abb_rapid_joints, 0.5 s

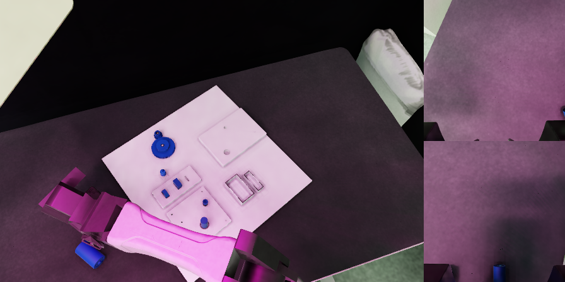R joints 50 145 131 -46 7 12, 378 179 22, 41 29 -86, 58 -81 0, 32. L joints 27 87 75 -53 3 6, 289 389 137, 40 14 -91, 33 -94 0, 32. Camera 144 8 757, 45 -15 -88, -31 -95 0
T_ROB_R: MoveAbsJ [49.7,145.4,131.0,-46.3,7.1,12.4], vmax, fine, tool0;
T_ROB_R: g_MoveTo 32.0;
T_ROB_L: MoveAbsJ [26.6,87.3,74.6,-52.8,3.0,6.3], vmax, fine, tool0;
T_ROB_L: g_MoveTo 32.3;

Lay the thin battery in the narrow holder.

T_ROB_R: MoveAbsJ [49.5,145.5,130.4,-45.7,7.0,12.3], vmax, fine, tool0;
T_ROB_R: g_MoveTo 30.4;
T_ROB_L: g_MoveTo 31.8;
